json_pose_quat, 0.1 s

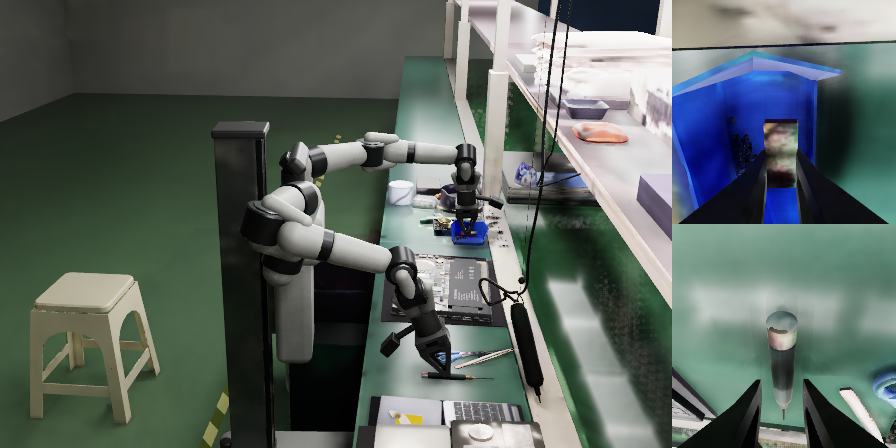R 370 -408 24, 39 -15 -91, 10 99 -12, 26. L 536 374 39, 8 0 -100, -15 -99 -1, 17. Base. Camera 158 -1741 832, -1 94 -34, 100 1 0
{"right": {"position": [0.370, -0.408, 0.024], "rotation": [0.204, 0.037, 0.976, -0.071], "gripper": 0.026}, "left": {"position": [0.536, 0.374, 0.039], "rotation": [0.003, -0.996, 0.075, -0.042], "gripper": 0.017}, "base": [0.000, 0.000, 0.000]}

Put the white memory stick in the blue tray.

{"right": {"position": [0.372, -0.409, 0.021], "gripper": 0.025}, "left": {"position": [0.532, 0.377, 0.026], "rotation": [0.000, -0.997, 0.072, -0.035], "gripper": 0.003}}
